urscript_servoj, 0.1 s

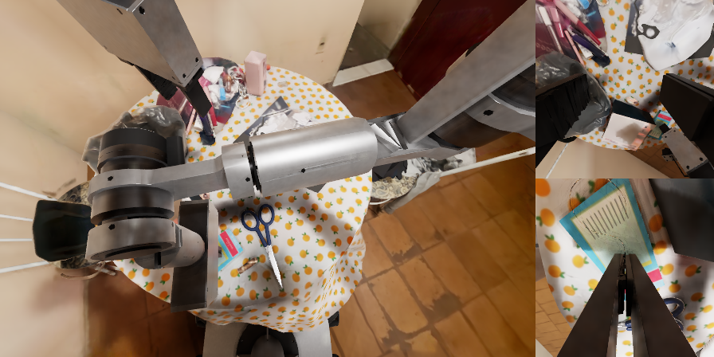R joints 47 111 0 -57 93 87 8, 386 116 39, 0 7 -100, 99 10 1, 1. L joints -73 61 -3 -89 -108 102 -58, 635 146 235, 15 -9 -99, -51 -86 0, 71. Base. Head 0 66. Camera 373 0 472, 41 0 -91, 0 -100 0
servoj([0.8146, 1.9440, -0.0069, -0.9905, 1.6202, 1.5169, 0.1381]) # right
rq_move(250) # right
servoj([-1.2716, 1.0646, -0.0536, -1.5610, -1.8873, 1.7841, -1.0164]) # left
rq_move(2) # left
set_base([0.000, 0.000, 0.0000])
set_head([-0.0007, 1.1504])

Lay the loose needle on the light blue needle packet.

servoj([0.7981, 1.9419, 0.0094, -0.9931, 1.6004, 1.5255, 0.1398]) # right
rq_move(255) # right
rq_move(0) # left
set_base([0.000, 0.000, 0.0004])
set_head([-0.0008, 1.1526])
